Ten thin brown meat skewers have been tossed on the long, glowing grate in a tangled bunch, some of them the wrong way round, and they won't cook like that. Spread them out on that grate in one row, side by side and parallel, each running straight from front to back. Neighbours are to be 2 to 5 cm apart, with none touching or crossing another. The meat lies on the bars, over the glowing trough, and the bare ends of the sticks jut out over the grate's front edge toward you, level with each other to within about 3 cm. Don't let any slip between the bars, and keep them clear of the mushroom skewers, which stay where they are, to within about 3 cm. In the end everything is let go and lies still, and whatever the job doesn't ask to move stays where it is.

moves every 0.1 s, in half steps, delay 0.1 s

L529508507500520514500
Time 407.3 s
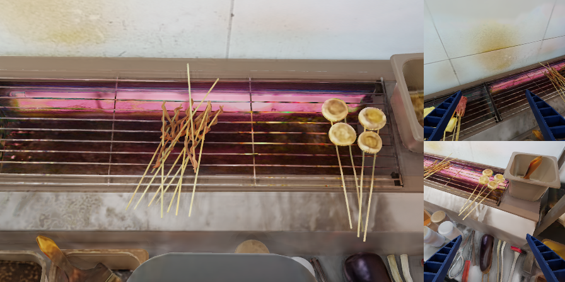C562 R602690312467559573591501541102e604653199 L396659334535527590593499464102e389682226

L561516512499538530500
L583522515498550538500
L591526516499556544500
L593528517503558547500e464434551
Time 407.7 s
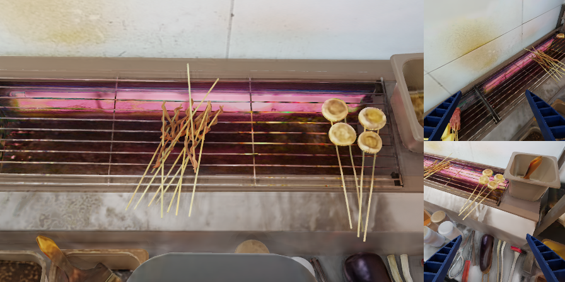C562 R602690312467559573591501541102e604653199 L409663336551537578577520440102e385678233

L595530515505558545500e468424550
L593538515507556546500
L595536515511556546500
L599534514513556545500
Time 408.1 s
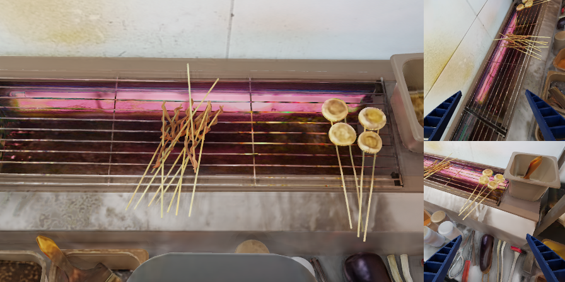C562 R602690312467559573591501541102e604653199 L429670339564554555535544417102e379664245

L601536514515558545500
L601538512517558543500e505384570
L588534510515550535500e514406567
L554526506510534524500
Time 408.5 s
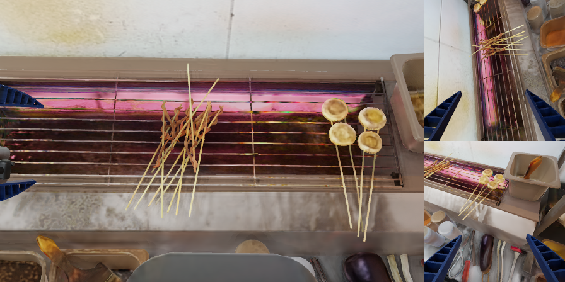C562 R602690312467559573591501541102e604653199 L449678342563568536484557420102e378648260

L565524512514542527500
L589530516519556535500
L605530517520564540500
L601524516518564537500
